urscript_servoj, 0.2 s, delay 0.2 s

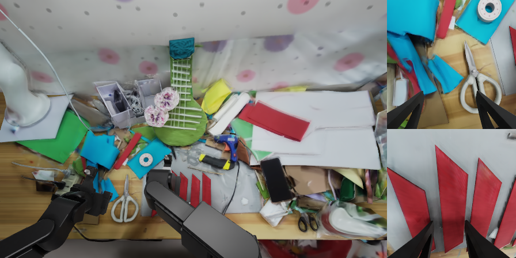R joints -64 -2 90 -48 -87 -56 69, 519 -4 22, -4 -7 -100, -6 -100 7, 41. L joints 66 -44 -90 97 83 40 -46, 498 218 100, 40 -9 -91, -24 -97 0, 69. Camera 384 -88 836, 43 -1 -90, 0 -100 1
servoj([-1.1148, -0.0343, 1.5778, -0.8455, -1.5100, -0.9705, 1.1983]) # right
rq_move(150) # right
servoj([1.1437, -0.7757, -1.5763, 1.6976, 1.4419, 0.7027, -0.8115]) # left
rq_move(78) # left

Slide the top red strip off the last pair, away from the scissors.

servoj([-1.1604, 0.0506, 1.5697, -1.1154, -1.5018, -1.1504, 1.1823]) # right
rq_move(77) # left
